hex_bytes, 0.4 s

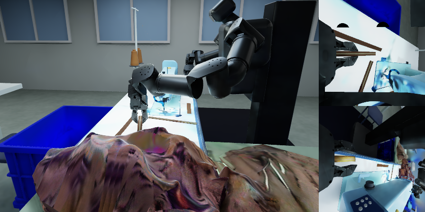R 235 376 1604, 3 71 -71, -100 0 -4, 49. L -99 419 1022, -4 84 54, 100 1 6, 22. Camera 446, 0 32 95, 100 0 0

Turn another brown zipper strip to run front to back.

8008008008008008008BD7C19CD7D1AE5842373E60
